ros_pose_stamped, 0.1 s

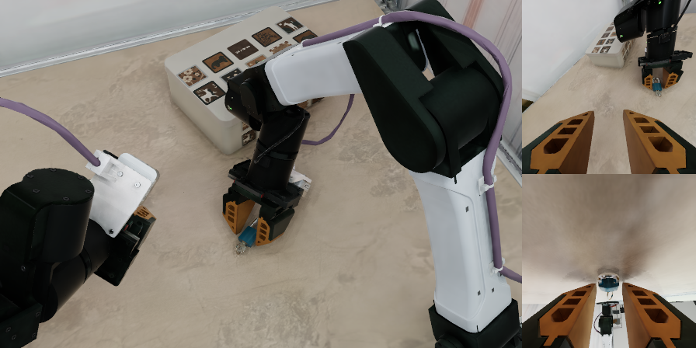R 275 -125 14, -32 41 -85, -82 -58 3, 30. L 273 27 163, 71 -45 -53, -67 -66 -33, 34. Camera -120 -12 697, 57 -19 -80, -33 -94 -1
right_pose: {position: {x: 0.2751, y: -0.1248, z: 0.0136}, orientation: {x: -0.853, y: 0.447, z: 0.247, w: 0.113}}
right_gripper: {position: 0.0296}
left_pose: {position: {x: 0.2730, y: 0.0267, z: 0.1628}, orientation: {x: 0.774, y: -0.409, z: 0.482, w: 0.039}}
left_gripper: {position: 0.0339}

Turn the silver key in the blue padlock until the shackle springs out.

right_pose: {position: {x: 0.2757, y: -0.1261, z: 0.0163}, orientation: {x: -0.853, y: 0.447, z: 0.246, w: 0.112}}
right_gripper: {position: 0.0461}
left_gripper: {position: 0.0341}
